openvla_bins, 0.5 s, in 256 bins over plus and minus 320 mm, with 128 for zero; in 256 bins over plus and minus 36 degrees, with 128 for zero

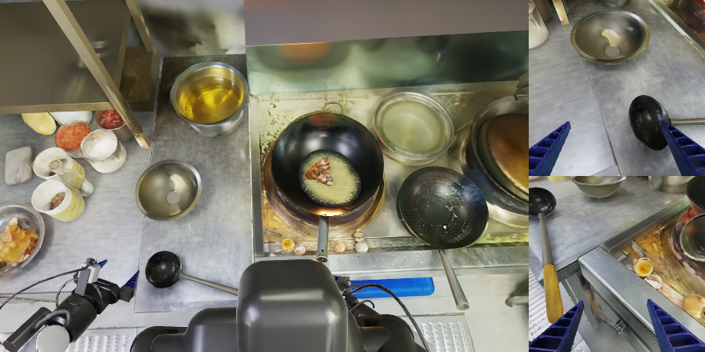R 145 333 1049, -68 -36 64, 65 -70 29, 73. L -416 265 990, 26 -45 85, 95 27 -15, 103. Camera 1186, 0 -42 -91

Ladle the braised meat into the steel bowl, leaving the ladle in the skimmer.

116 131 129 129 122 119 168 128 128 128 128 128 128 255
